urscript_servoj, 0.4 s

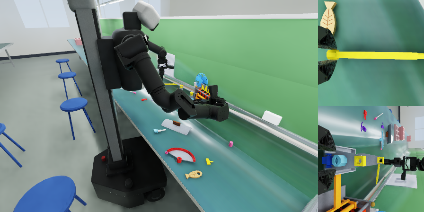R joints 150 -143 -143 -66 -29 -15 82, 423 -108 133, -12 95 -30, 99 13 0, 32. L joints 103 110 79 -75 82 64 -8, 353 528 22, -3 0 -100, -18 -98 0, 18. Camera -78 -940 647, 23 83 -51, 96 -27 0
servoj([2.6155, -2.5022, -2.4876, -1.1443, -0.4992, -0.2704, 1.4262]) # right
rq_move(167) # right
servoj([1.7970, 1.9170, 1.3855, -1.3007, 1.4386, 1.1165, -0.1379]) # left
rq_move(206) # left

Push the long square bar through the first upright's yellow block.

rq_move(166) # right
servoj([1.7585, 1.8890, 1.4003, -1.3393, 1.4438, 1.1612, -0.1268]) # left
rq_move(236) # left
